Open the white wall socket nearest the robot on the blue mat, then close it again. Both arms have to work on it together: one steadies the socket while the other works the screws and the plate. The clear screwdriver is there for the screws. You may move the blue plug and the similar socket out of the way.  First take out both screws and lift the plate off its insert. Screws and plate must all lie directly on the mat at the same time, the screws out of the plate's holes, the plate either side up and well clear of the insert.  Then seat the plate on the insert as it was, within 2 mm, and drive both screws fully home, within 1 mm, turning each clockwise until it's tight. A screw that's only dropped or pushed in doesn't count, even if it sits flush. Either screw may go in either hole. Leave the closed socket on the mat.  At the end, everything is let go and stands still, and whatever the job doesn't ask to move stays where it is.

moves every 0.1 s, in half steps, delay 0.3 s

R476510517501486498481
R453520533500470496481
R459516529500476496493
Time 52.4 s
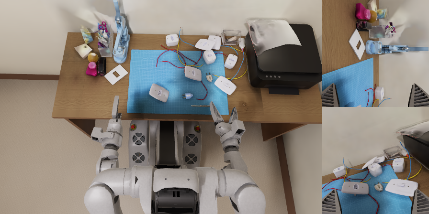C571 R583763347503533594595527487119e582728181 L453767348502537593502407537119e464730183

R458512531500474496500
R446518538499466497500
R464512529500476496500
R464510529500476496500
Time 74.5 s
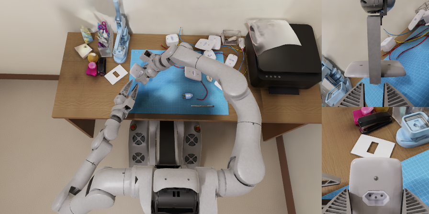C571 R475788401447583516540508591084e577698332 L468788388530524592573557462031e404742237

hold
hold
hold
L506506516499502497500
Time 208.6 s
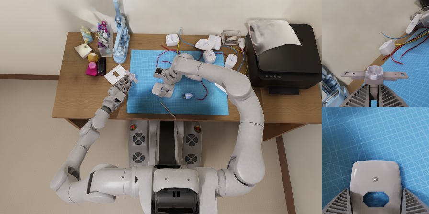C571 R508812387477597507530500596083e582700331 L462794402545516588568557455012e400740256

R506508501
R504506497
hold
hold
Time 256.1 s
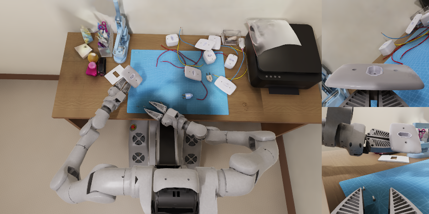C571 R486808360417520551552500585041e620744282 L462794402545516588568557455012e400740256

R498502495502498501495
R498500495502498501495
R496500494500498500495
R497500496500500500495
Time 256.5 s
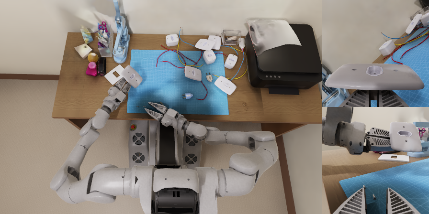C571 R486809360417520551552500585032e620744282 L462794402545516588568557455012e400740256

R499502497500500500495
R501502498500500500495
R500502500500500500495
hold
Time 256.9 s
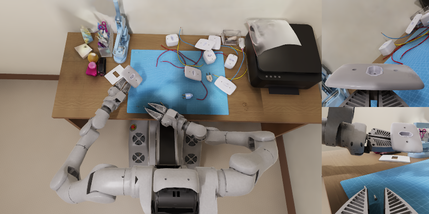C571 R486808359416520551552500585025e619744282 L462794402545516588568557455012e400740256

hold
hold
hold
R492502503498490495500
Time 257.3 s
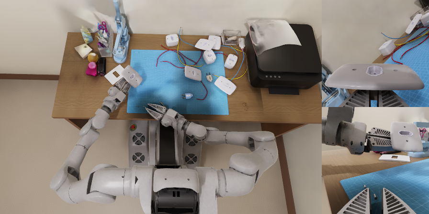C571 R486809359416520551552500585018e619744283 L462794402545516588568557455012e400740256

R486504506496480489500
R495502515497486492500
R497504516499490493500
R495508511497490492500
R493506510497488492500
R497504507498492495500
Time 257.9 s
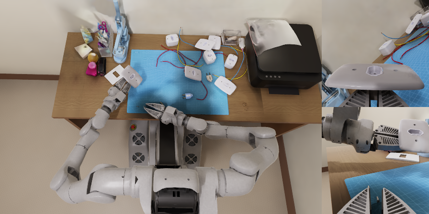C571 R483809359412525541543499590018e619742287 L462794402545516588568557455012e400740256

R498506508
R500510504496498498500
R501510503
R501508503
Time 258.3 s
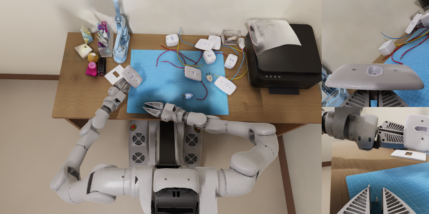C571 R482810360411528535536498593018e619740290 L462794402545516588568557455012e400740256

R501506503
R501506503
R502504501
hold
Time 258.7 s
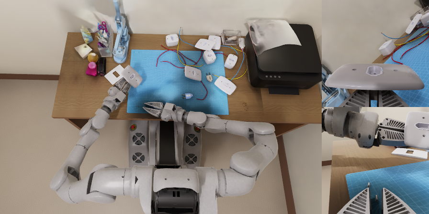C571 R482811361411529534535499594018e618741291 L462794402545516588568557455012e400740256

hold
hold
hold
hold
hold
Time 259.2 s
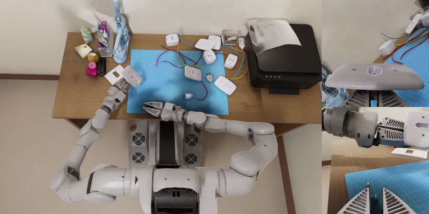C571 R482811361411529534535499594018e618741291 L462794402545516588568557455012e400740256

hold
R501502498500500500495
R501502498500500500495
R501502498500500500495
R500502500500500500495
R500502500501500498495
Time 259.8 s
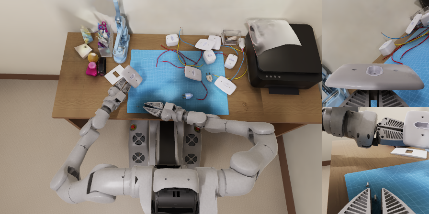C571 R482811361411529534536499593014e618741291 L462794402545516588568557455012e400740256

R500502500501500498495
R500502500500500500495
hold
hold
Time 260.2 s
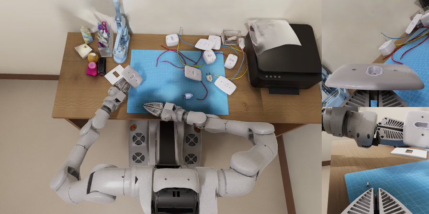C571 R482811361411529534536500593004e618741291 L462794402545516588568557455012e400740256

hold
hold
R500502500501500498509
hold
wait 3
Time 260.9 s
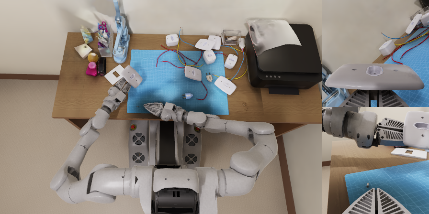C571 R482811361411529534536499593000e618741291 L462794402545516588568557455012e400740256

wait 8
R501502498500500500517
R501502498500500500517
R502502501500500500510
hold
hold
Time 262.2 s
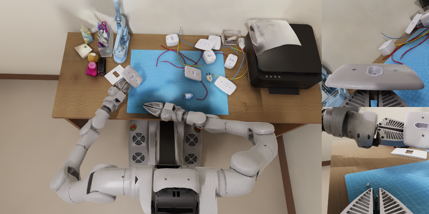C571 R482811361411529534536499593007e618741291 L462794402545516588568557455012e400740256

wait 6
R506486501
R510472498
R512474499
R512482503
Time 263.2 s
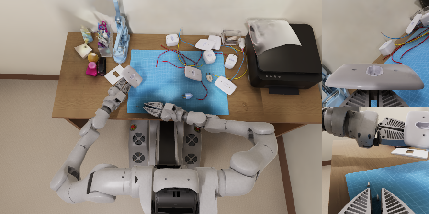C571 R482811361411530534535499594016e618740291 L462794402545516588568557455012e400740256

R511488501
R509488500
R507486499
R501486498
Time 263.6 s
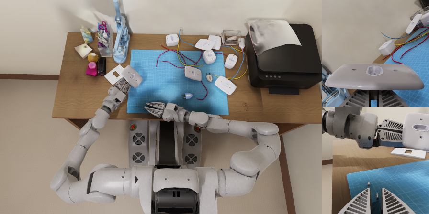C571 R484810360411531534536499593016e620738290 L462794402545516588568557455012e400740256

R497486501
R496488503
R496488503
R496488503
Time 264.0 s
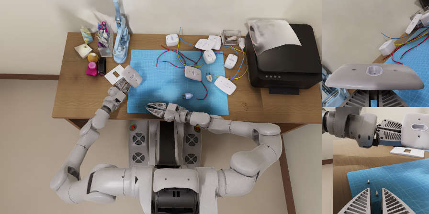C571 R486810359411531534536500593016e622738289 L462794402545516588568557455012e400740256

R496488503
R497492501
R497494501
R499496502
hold
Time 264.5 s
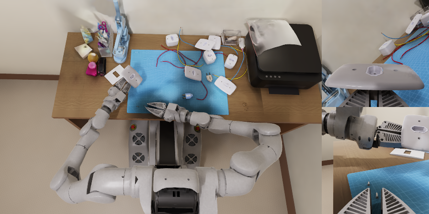C571 R486809359411530534536499593016e622738289 L462794402545516588568557455012e400740256

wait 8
R492504503500496500500
R486508506
R489504510
R489504508498498499500
R490506506497496501500
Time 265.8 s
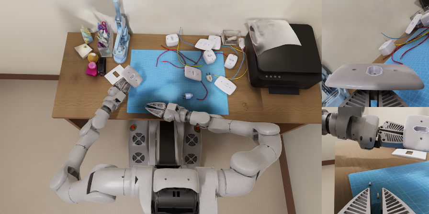C571 R485809359410530533534499594016e621738290 L462794402545516588568557455012e400740256

R491508509
R492506507
R495506502
R497508501
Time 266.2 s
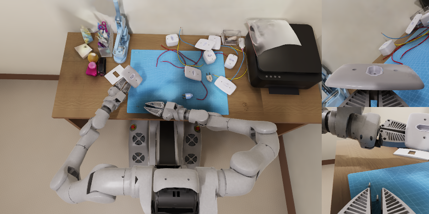C571 R483810361410530531532499595016e619739292 L462794402545516588568557455012e400740256

R497508501
R497508501
R498506499
R500506500
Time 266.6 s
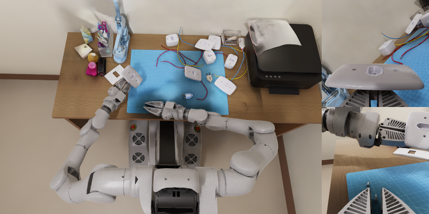C571 R482811361410530530532499595016e617740292 L462794402545516588568557455012e400740256

R500506500
R500504500
R500504500
R500504500
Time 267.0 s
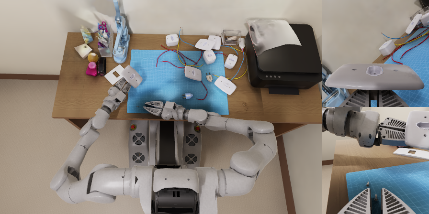C571 R482812361409529530532499595016e617740292 L462794402545516588568557455012e400740256

R500504500
R500504500
R501504498
R501504498
hold
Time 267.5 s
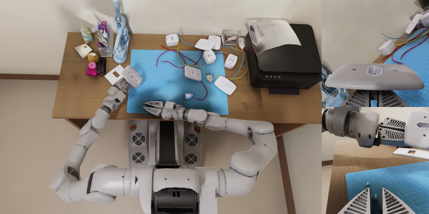C571 R482811362409529531532500595016e617741292 L462794402545516588568557455012e400740256

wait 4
R501504498501498498495
R501504498501498498495
R501504498500500500495
R501504498500500500495
R500502496500498500495
R500502496500498500495
R500502496
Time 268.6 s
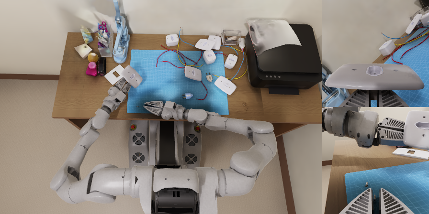C571 R482812362410529531532499595009e617741292 L462794402545516588568557455012e400740256

R501504498
R503504499
R503504499
hold
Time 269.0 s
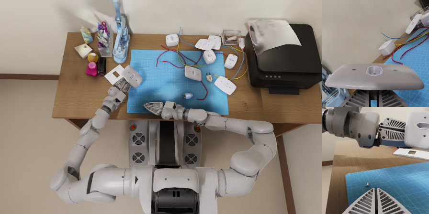C571 R482811362409529530531499595000e616741292 L462794402545516588568557455012e400740256

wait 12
R501504498499500497517
R501504498499500497517
R502504501501500498512
R505502504
R505502504
R505502504
R505502504
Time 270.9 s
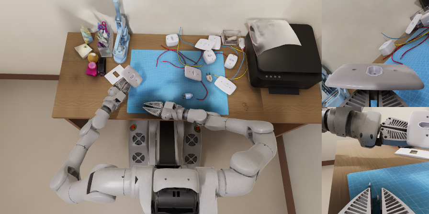C571 R481811361409529530531500595015e617740292 L462794402545516588568557455012e400740256

R505502504
R505502504
R505502504
R505502504
R505502504
R505502504
R505502504
R505502504
R505502504
R505502504
R505502504
R505502504
R505502504
R508488502
R513472502
R513474500
R513482502
R511492501
R509490500
